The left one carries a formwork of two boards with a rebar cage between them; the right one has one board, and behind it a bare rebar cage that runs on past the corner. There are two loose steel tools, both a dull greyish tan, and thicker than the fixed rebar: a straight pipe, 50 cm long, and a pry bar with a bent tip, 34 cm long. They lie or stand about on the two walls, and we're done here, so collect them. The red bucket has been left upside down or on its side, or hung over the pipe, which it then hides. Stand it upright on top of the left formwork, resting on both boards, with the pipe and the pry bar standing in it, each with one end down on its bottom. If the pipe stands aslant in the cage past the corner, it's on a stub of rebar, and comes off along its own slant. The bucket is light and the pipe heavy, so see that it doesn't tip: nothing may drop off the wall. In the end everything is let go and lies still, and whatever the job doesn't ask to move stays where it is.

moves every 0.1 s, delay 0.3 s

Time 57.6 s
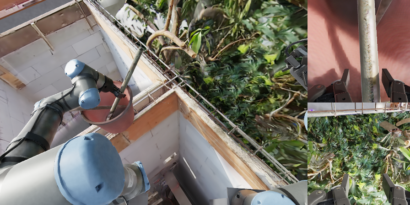C556 R598610340505589546444464575051 L432671381528593525434500575050

L498494498
L496488496
L493478494
L492474494
L489465492
L488460491
L485453489
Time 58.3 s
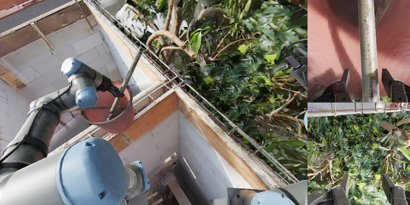C556 R598610340505589546444464575051 L430665379528593524434500575050

L484450488
L483448487
L484447486
L490466491
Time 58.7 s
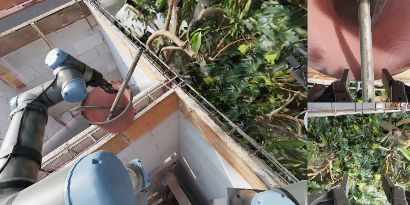C556 R598610340505589546444464575051 L425650375528593524434500575050

L496485496
hold
hold
hold
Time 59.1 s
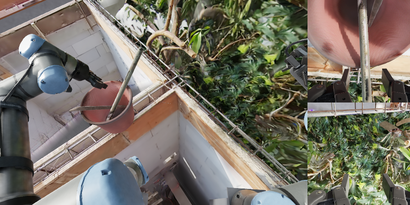C556 R598610340505589546444464575051 L421636371528593525434500575050

hold
hold
hold
hold
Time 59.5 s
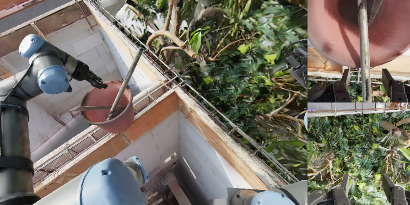C556 R598610340505589546444464575051 L421637371528593525434500575050

hold
hold
hold
hold
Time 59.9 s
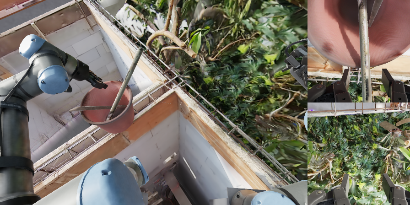C556 R598610340505589546444464575051 L421637371528593525434500575050

hold
